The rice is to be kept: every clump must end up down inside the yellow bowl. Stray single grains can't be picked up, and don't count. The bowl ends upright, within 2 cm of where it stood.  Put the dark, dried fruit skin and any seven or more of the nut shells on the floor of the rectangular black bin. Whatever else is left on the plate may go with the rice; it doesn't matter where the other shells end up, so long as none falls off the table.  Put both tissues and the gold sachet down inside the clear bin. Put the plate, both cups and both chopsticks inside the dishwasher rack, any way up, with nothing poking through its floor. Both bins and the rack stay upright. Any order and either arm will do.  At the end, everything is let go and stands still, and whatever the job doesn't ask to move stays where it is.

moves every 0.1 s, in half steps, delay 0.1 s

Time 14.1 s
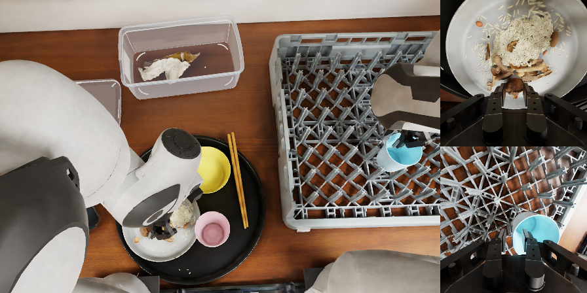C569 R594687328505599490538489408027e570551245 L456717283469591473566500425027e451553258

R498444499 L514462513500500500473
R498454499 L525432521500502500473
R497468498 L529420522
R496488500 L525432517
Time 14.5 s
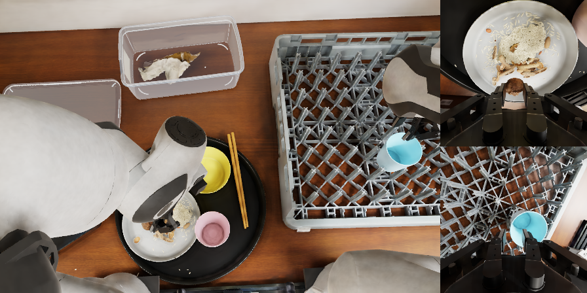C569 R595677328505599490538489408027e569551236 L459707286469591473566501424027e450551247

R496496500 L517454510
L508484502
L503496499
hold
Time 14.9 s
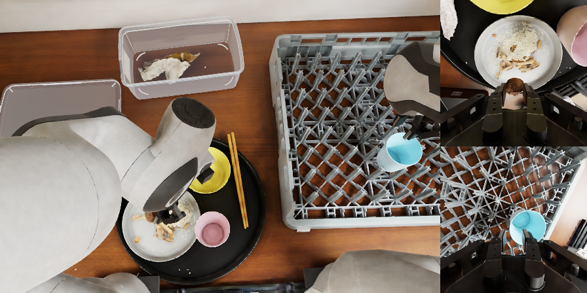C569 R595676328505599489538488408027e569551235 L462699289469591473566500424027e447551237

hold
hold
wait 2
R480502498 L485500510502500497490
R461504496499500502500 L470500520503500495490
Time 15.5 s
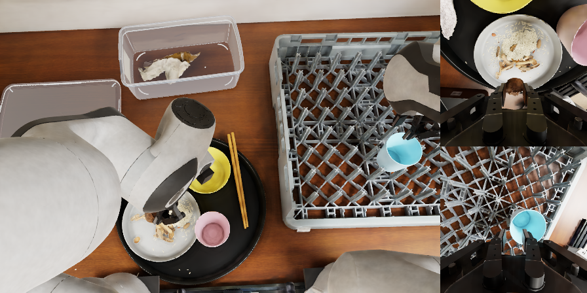C569 R594676328504599489539489408027e569552235 L461699289469591473565500424027e447551236

R424508491498500503500 L438502535505498491490
R406510487499500506500 L422504542506500490490
R384514481499502506500 L400504548505500484490
R377516477499502506500 L389504547503500483490
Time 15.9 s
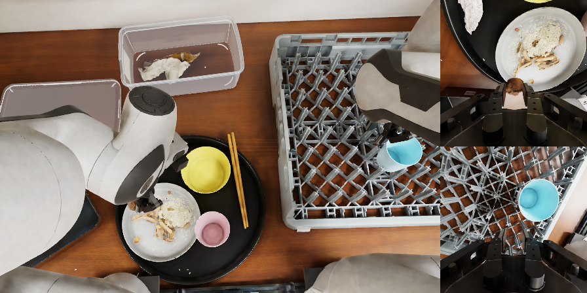C569 R577678326501599488539488409027e569552233 L449700296476594476566498425027e445551236

R372516474497502505500 L381506542508500482490
R374516470499502506500 L380508534514500480490
R377516465499502506500 L381508518518500481490
R379518462499502506500 L378506507520500482490
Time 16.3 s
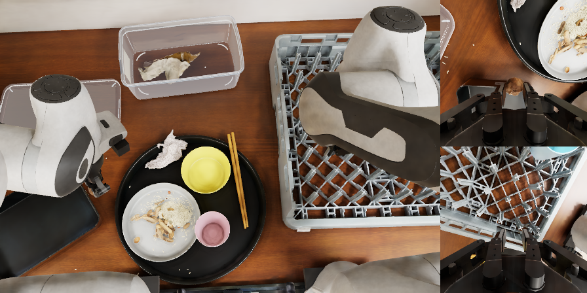C569 R551681320496599486539488409027e569552232 L424700304490598484566494425027e441551238

R379516457499502506500 L395506494516500484490
R377516456499502506500 L413506486511500485490
R381518449497502505500 L444504488506500490490
R382520445497502505500 L461502491504500493490
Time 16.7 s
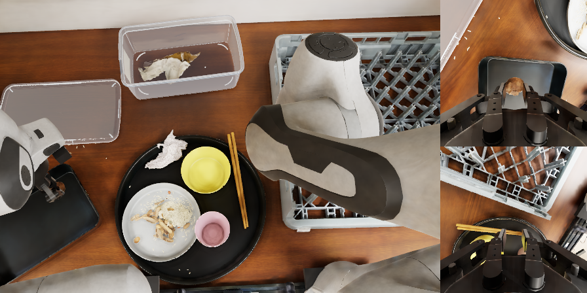C569 R525685310492598484539489409027e569552233 L404701303501600494566495425027e436551238

R384518444499502506500 L484502495
R385518442498502508500 L494502499
R402516445497502505500
R415514451497502505500
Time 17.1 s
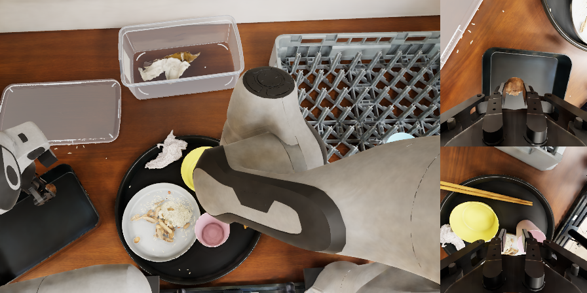C569 R501688297488598482539488409027e566551238 L400701302503600496566494425027e434551238

R443508467
R462506478
R485504494
R493502500
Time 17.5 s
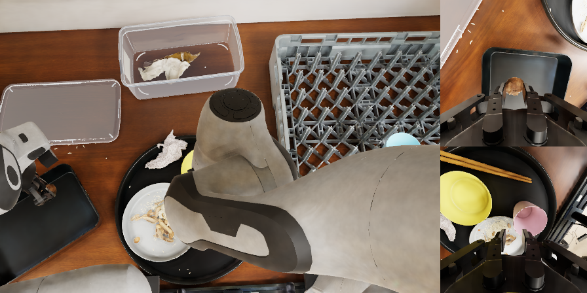C569 R490690290486597481539488409027e562551241 L400701302503600495566494425027e434551239

hold
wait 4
R504518500 L496518500
R509536501 L491536499502500501490
R509562496 L491562499
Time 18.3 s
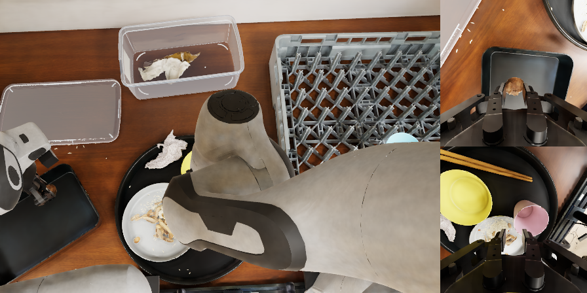C569 R490692290486597481539488409027e560551244 L400703302503600495566495425027e434552243

R502572492 L496574500
R494558490 L499562502
R491538492 L500544504e507524592
R492512498501500503473 L500518504503500499516
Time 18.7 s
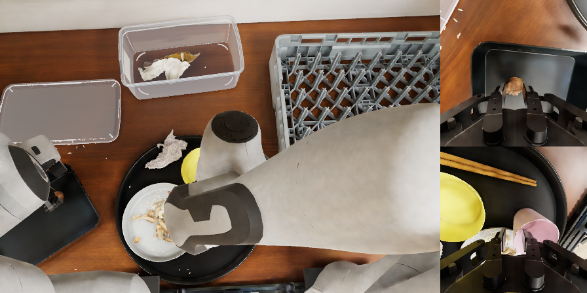C569 R491705289486597481539488409027e551553255 L399716302502600496566495425027e432555264

R498504496501500503473 L497504498501500498516
R501500498500500500477 L496502495498500499517
R499498497500498500487 L498502499500500500510
R499482497500498500495 L500484500
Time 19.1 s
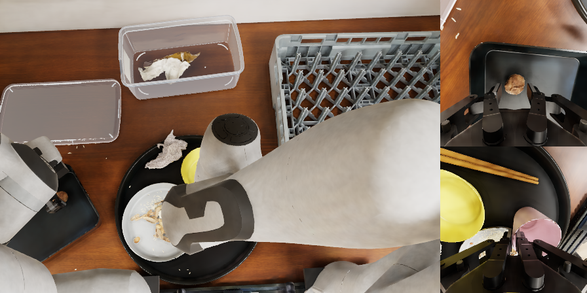C569 R491706289485597481539488408005e550553255 L399718302503600496566495425042e432556267

R501468498500500500495 L499470497
R501442498500500500495 L500444496
R504430500 L497430494
R509430512 L487424486e498486348
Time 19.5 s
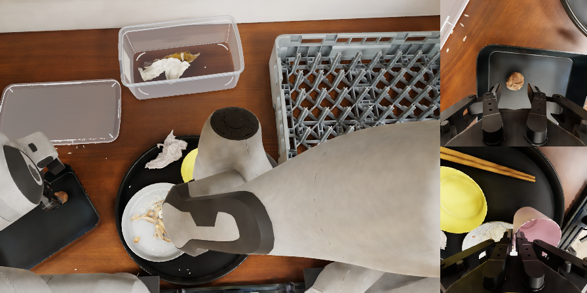C569 R490698289485597482539489409005e556552249 L399711302503600497566496425043e432553255

R514440524 L478428478
R514462527 L484456479
R508474521 L492476486
R505490507 L499490495
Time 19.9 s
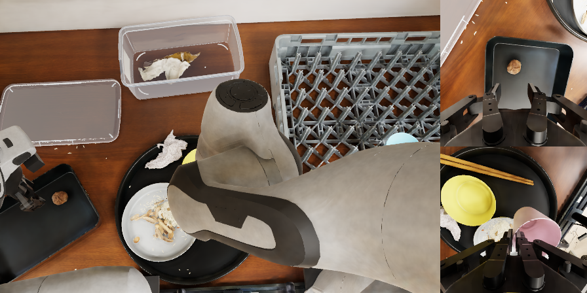C569 R492687293485597481539489409005e564551240 L395699299503600497566496425043e433552232

R502496501 L498494496
hold
hold
hold
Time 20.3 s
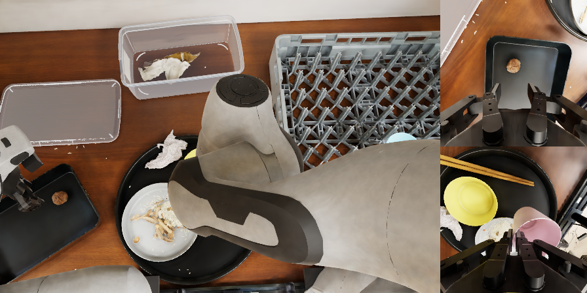C569 R492686294485597481539489409005e564551239 L395698299503600497566496425043e434552230

R517490507 L515500506497494501500
R532482516 L531502514494488503500
R564470533 L561502522490478506505
R584466539 L580504526489470507505
R604466549 L602504520488464509507
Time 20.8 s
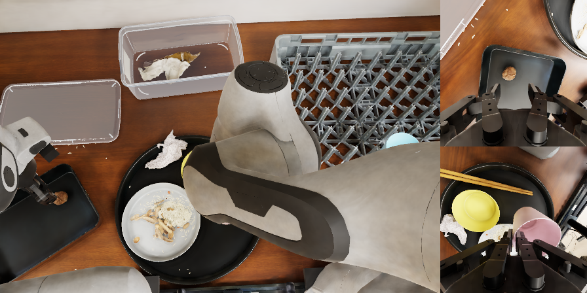C569 R501682299485597482539489409005e568552234 L404698301501600492575494434047e435552232

R613468552 L614506511486460513500
R620476556 L621504494485460514508
R621482554 L621502487487460514500
R620490552 L616502472489462515506
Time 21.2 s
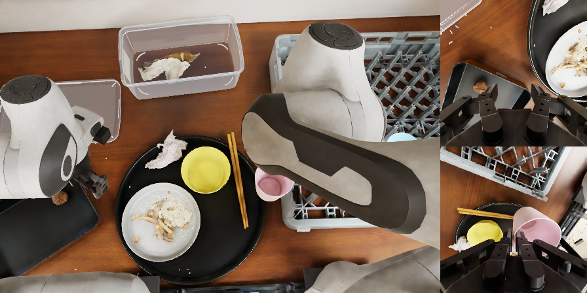C569 R524676310485597482539489408005e572553227 L427699302495598481591497460055e440551235

R619494551 L614504463489464515500
R619500551 L613504453491466516500
R619504551 L610502451492468514500
R607506544 L590500453496474511500
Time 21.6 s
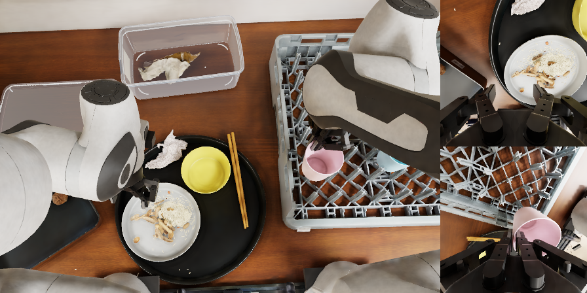C569 R550676321485597482539489408005e572553230 L451700294490595472599506485060e443551235

R593504536 L574500457495480509500
R560502524 L549500468497486505500
R541502517 L536500477498490503500
R517500507 L517500491
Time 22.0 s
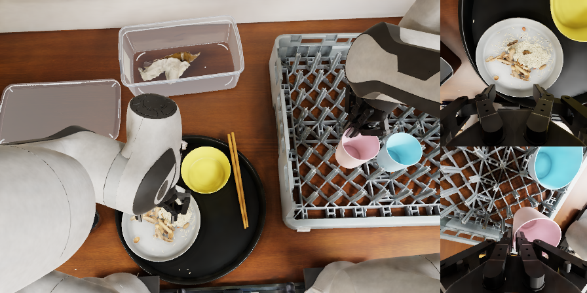C569 R567676327485597482539489408005e572551237 L464700286488594468599512498060e444551234

R506502501 L506500497
hold
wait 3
R499518502 L499518502495500493500
R497538501 L496538502493500484500
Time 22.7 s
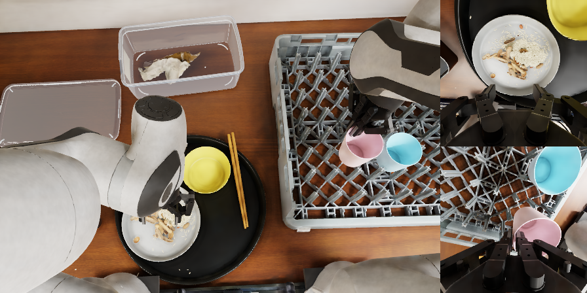C569 R568677328485597481539488409005e572551239 L466701285489594467599511500060e445551236

R497544501 L494564499492498482500
R498534503 L496574491496498484500
R500520504 L503560488498500492500
R499520502 L504540489
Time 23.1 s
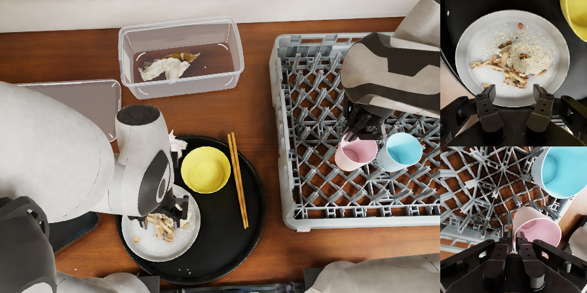C569 R568684328485597481539488409005e571551245 L464713283500593462600501501060e449552253

R498524499 L505520491
R497522501 L502518492
R500514500500500500522 L500514493
R500506500500500500522 L501510498
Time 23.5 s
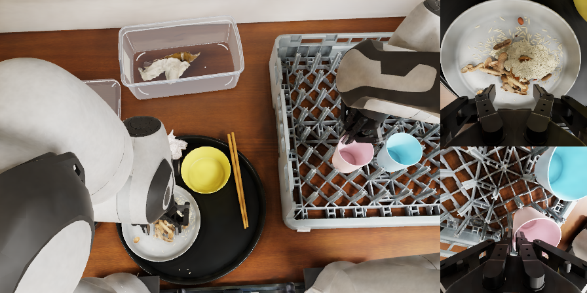C569 R568688328485597481539488409006e571551248 L465718281500593462600500500060e452554261

R502502501500500500520 L502502501501500498485
R502500501500500500510 L502498501501500498485
R502486501 L502498501500500500476
R500472500 L501496503500500500484
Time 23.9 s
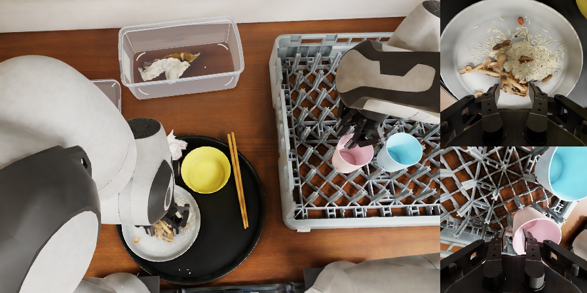C569 R568688328485597481539488409027e571551248 L465719282501593463600500501046e453554263

R500450500 L500496500500500500477
R501440498 L500496500500500500484
R503452499 L498498499500500500482
R501468498 L500498500500500500490
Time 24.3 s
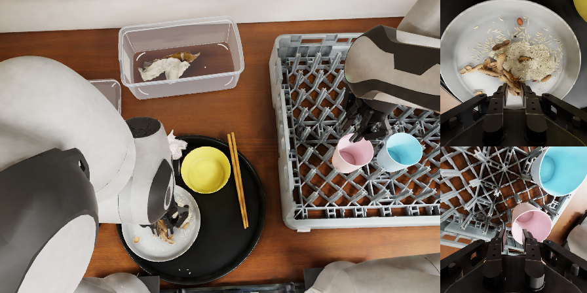C569 R568679328485597481539489409027e572551241 L465718282501593462600499501021e453554262

R501490498 L500498500500500500481
R501496498 L500498500500502500483
L499500502502502501484
L499502502502500501488
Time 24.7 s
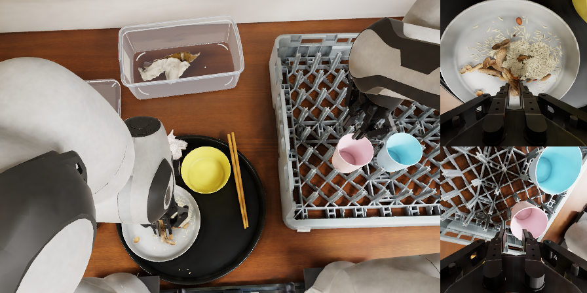C569 R568676328485597481539488409027e572551238 L465718282501593462600499500014e453554261

L499502502502500501488
L497502501500500500488
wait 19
L499482509
L500464516
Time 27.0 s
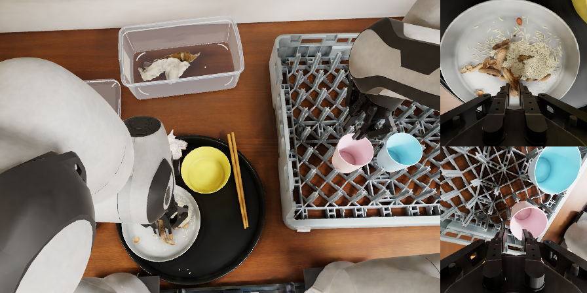C569 R568676328485597481539488409027e572551238 L465718282500593462600500500013e452553259

L500432528
L501416531500500500488
L500430523499500502488
L501452514499500502488
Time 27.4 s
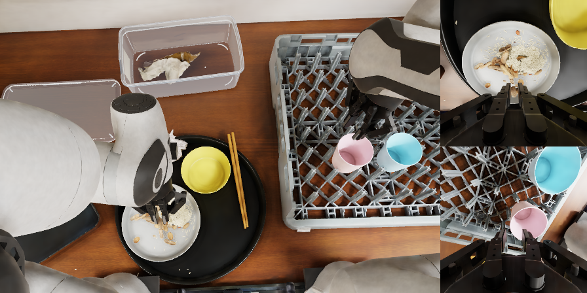C569 R568676328485597481539488409027e572551238 L465705288501593463600499500012e446551246

L501484503
L501494503
hold
hold
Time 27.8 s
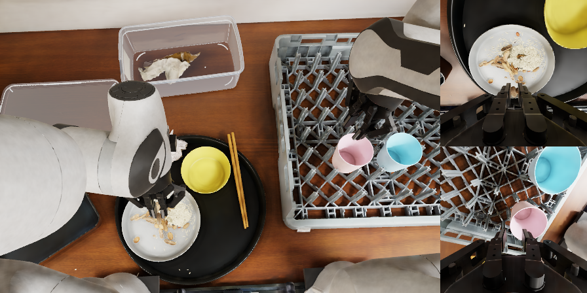C569 R568676328485597481539488409027e572551237 L465701289500593463600500500012e444551240

hold
R483498493503490502500 L484498507502500501490
R468498488508480502500 L468498516504500500490
R435500476512462503500 L436500530507498500490
R418506471514450504500 L418500538510500499490
R399522462515440502500 L394500542513500498490
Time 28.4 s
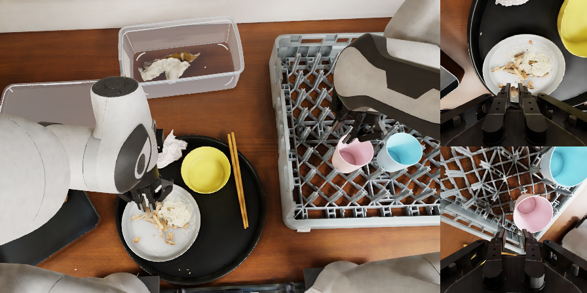C569 R559676325488598485558494419027e572552233 L456701294500594466600500501012e443551240

R393536461517434503500 L384500541514500499490
R388552458515432502500 L374500533514502499490
R390558462513432501500 L375502527516502500490
R394566464513434498500 L376502514516500500490
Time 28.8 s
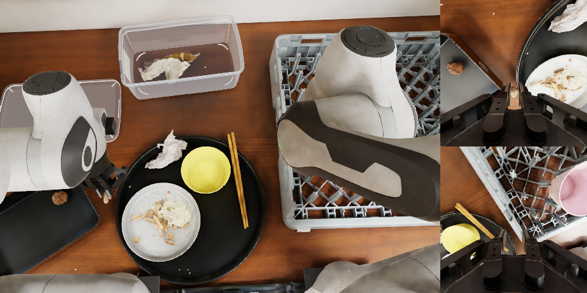C569 R537684316494599492591502458027e574553231 L431701302501597476600499501012e440551240

R395570466513436498500 L375502504517500498490
R410564468508444498500 L375502488519502499490
R422554475506452497500 L379502478519502499490
R447534488504468498500 L399504467516500500490
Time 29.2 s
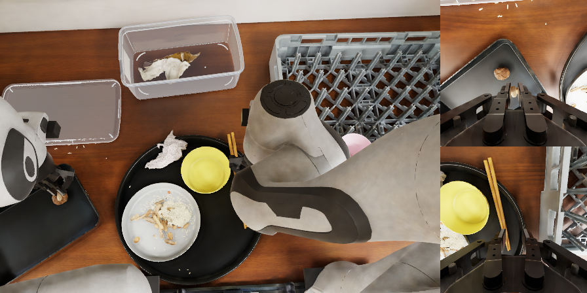C569 R517697308499600498600501503027e566551245 L404701301501599489600499500012e436551239

R461524491504480498500 L416502465514500499490
R486510496501490498500 L446500473509502501490
R495504501 L465500480505502499490
L487500495
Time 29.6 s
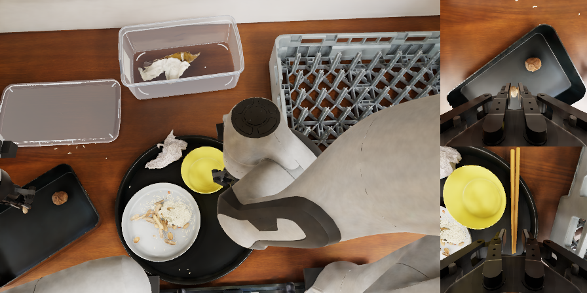C569 R510701306500600500599500516027e560551252 L389701294501600498600499500012e434551237

L496500500
L502500504
L502500504
hold
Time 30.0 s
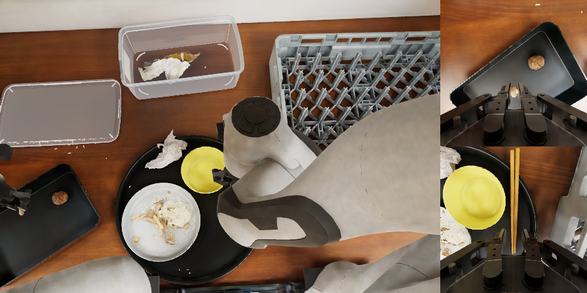C569 R510701307500600500599500516027e560551252 L387701294502600499600498500012e433551237

hold
hold
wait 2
R501514498 L501518498
R502530497 L503536495
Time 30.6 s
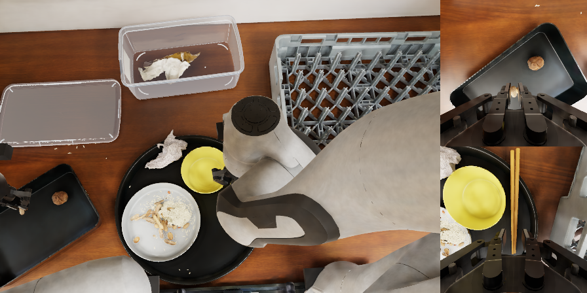C569 R510702307500600500599500516027e559551253 L387702294502600499600498500012e433552239

R501554498 L503564495
R501566498 L501574498
R501560503 L497562501
R498546503 L498546503e494526601
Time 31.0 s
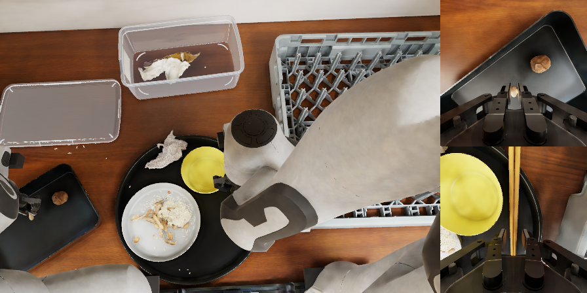C569 R511713306500600499599500516027e551554264 L388713293502600498600498500012e429554256

R498528503 L498528499500500500516e495518557
R498522499 L499514497500500500516
R498512499502500501473 L499498502501500498516
R499502502502500501473 L499494502501500498508
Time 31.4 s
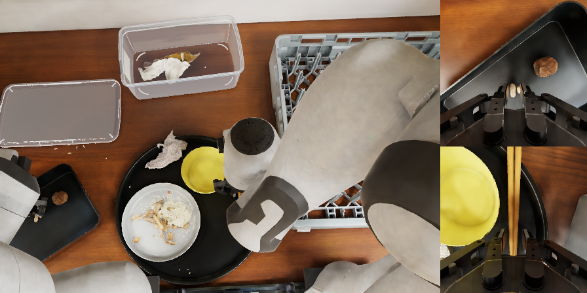C569 R511719306500600499599500516025e546557272 L388718293502600498600498500024e428557268

R499498502500500500477 L501484498
R498498499500500500487 L500468500
R498476499500500500488 L505444496
R499454497500502500488 L502430489
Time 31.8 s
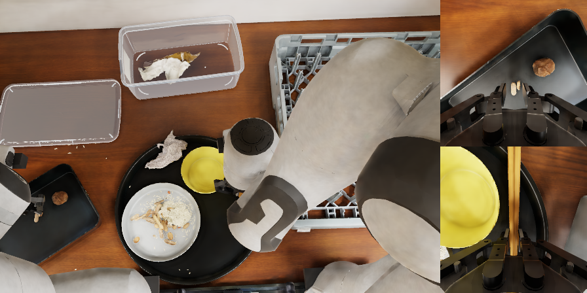C569 R511719306500600500599500516013e547557271 L388714294502600498600498500028e430555259

R503420499500500500488 L499424478e518484323
R502406497 L498418468e538496323
R502422497 L499442467e541504371
R502448497 L506470478
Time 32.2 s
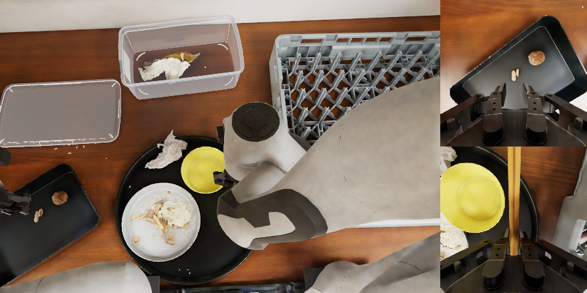C569 R510703306500600500599500516013e557552255 L387700290502600499600498500028e432552231

R502484497 L506496494
L499496497
L498498496
hold
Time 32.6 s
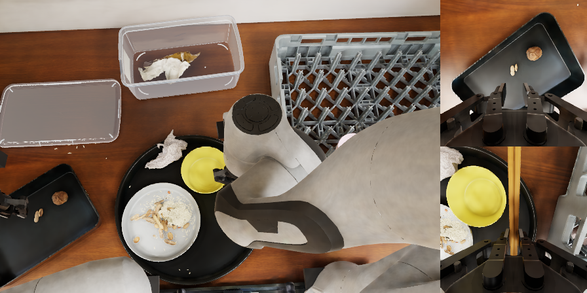C569 R511699306500600500599500516013e561551248 L388698289502600498600498500028e435553224

hold
hold
R513490514 L516500509499510502500
R523482527500502500490 L528502519496522502500
R548468553497504501490 L559504534489538503500
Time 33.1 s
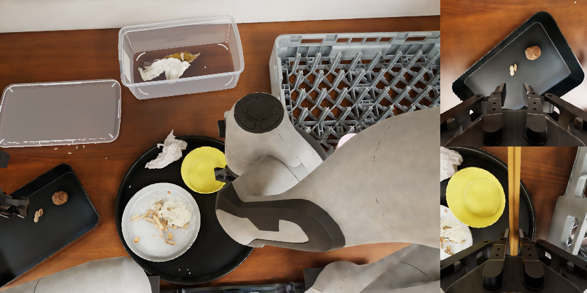C569 R512698308500600500599500516013e562551248 L389698290501600497600498494028e436553225

R561462566496504500490 L571504541484550504500
R580462586494506499490 L591504542478560506508
R585468593495506497490 L600506535476566505508
R588482600495506497490 L607504523475566506509
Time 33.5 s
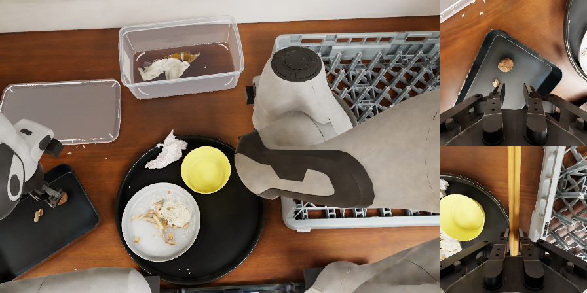C569 R525691322499600497599501512013e566551247 L406698297495599485589498455034e435552230

R588492600495506497490 L609504515474564508500
R586500599494506499490 L613504501474562508507
R586500599496506500490 L614504495477560507500
R574502587496504500490 L606504485489554507500
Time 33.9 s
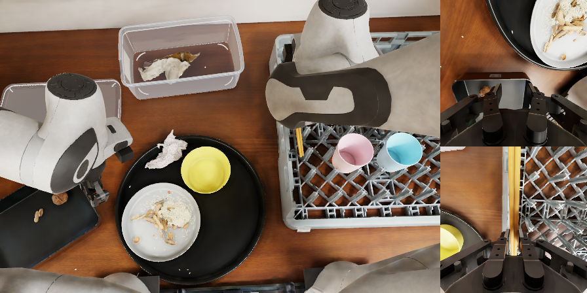C569 R544689343500600494600501506011e565552258 L429699299478594474557490418042e437551237

R563502574497504498490 L600504480499548509500
R540500551497504498489 L592504470500542507500
R530498536497502498489 L590504469495538504500
R513500514 L566502478494526503500
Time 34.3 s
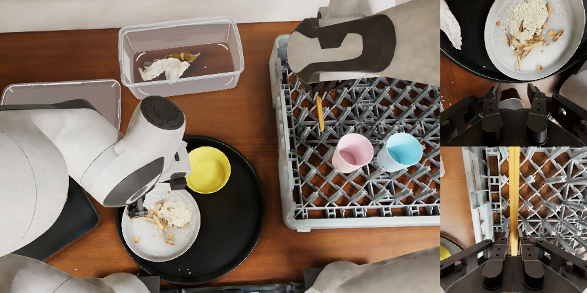C569 R556689357501600492600500503011e564554269 L450700294465592481524490403043e440551238

R504500505 L543502486496516502500
L517502494499506502500
L506502497
hold
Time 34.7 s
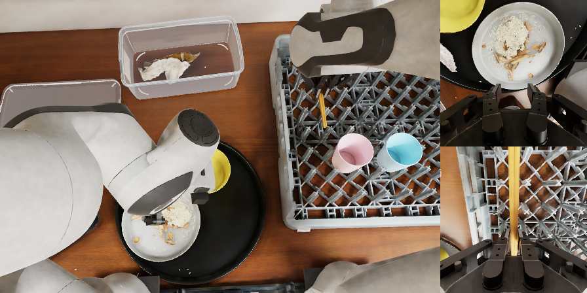C569 R557690358501600491600499503011e564554271 L457700292461591484514488402043e442551239

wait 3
R499518502 L501518498501500491500
R500536504 L501536498501502482500
R500568504 L495562497500502479500
R501550503 L493542496505502487500
